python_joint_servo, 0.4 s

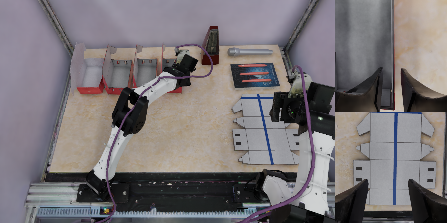R joints -20 51 60 -53 -14 -14, 238 -356 232, 71 0 -70, 0 -100 1, 59. L joints -37 141 119 -28 -25 -27, 517 -10 52, 71 -1 -70, -2 -100 0, 26. Camera -165 19 969, 49 3 -87, 0 -100 -4
right.servo_j([-0.344, 0.896, 1.043, -0.933, -0.240, -0.253])
right.gripper.move(0.059)
left.servo_j([-0.641, 2.456, 2.070, -0.481, -0.435, -0.466])
left.gripper.move(0.026)

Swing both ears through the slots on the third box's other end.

left.servo_j([-0.678, 2.382, 2.197, -0.682, -0.465, -0.505])
left.gripper.move(0.027)
